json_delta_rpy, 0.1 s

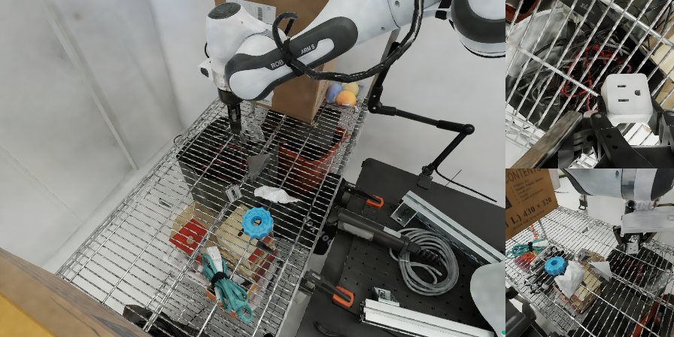R 729 -146 93, 1 -8 -100, -58 81 -7, 40. Camera 366 364 693, 31 -52 -79, -86 -51 0

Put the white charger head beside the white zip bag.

{"arm": {"position": {"x": 7.8, "y": -17.5, "z": -7.7}, "rotation": {"roll": -1.1, "pitch": 0.2, "yaw": 1.5}, "grip": 0.00}}
